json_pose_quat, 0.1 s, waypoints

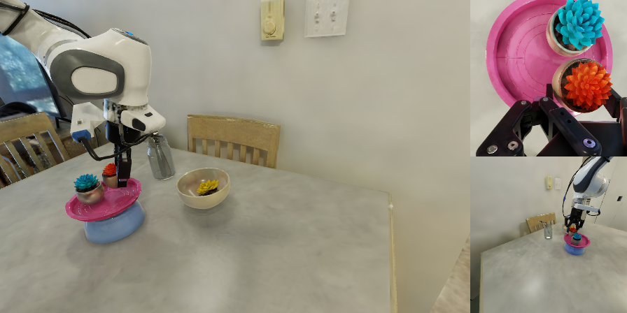R 588 73 124, -14 34 -93, 58 79 20, 60. Camera 288 -466 428, 76 46 -45, 49 -87 -7
{"arm": {"position": [0.588, 0.073, 0.124], "rotation": [0.117, -0.292, -0.938, -0.143], "gripper": 0.060}}

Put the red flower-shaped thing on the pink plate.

{"arm": {"position": [0.590, 0.073, 0.124], "rotation": [0.115, -0.295, -0.938, -0.140], "gripper": 0.021}}
